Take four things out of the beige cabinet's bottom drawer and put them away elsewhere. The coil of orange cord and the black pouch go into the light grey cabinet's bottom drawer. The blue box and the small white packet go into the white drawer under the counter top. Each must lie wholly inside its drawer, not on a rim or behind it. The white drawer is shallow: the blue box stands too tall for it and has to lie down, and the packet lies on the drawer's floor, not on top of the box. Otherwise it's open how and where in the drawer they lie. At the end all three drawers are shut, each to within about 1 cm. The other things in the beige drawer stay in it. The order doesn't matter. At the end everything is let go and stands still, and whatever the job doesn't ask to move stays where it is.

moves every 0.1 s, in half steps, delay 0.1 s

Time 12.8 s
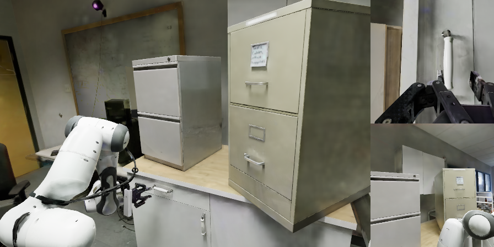C514 R442670519580519556489598482042e418552431

R500492511506498496500
R499492508505500498500
R500494506
R499498504
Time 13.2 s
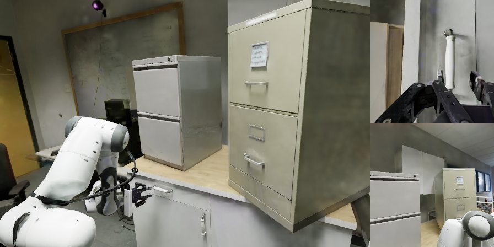C514 R442669520580517557491598483042e418553432

hold
hold
hold
hold
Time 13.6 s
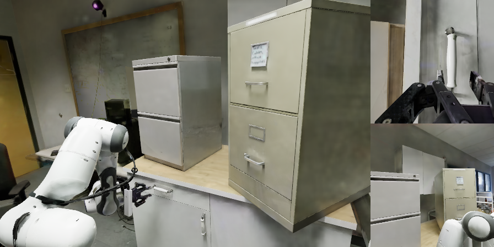C514 R442669520580517557491598484042e417554432

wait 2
R518504510500506500495
R536510524500512500495
R548514532500518500495
R553520536498520499500
R537520526496516501500
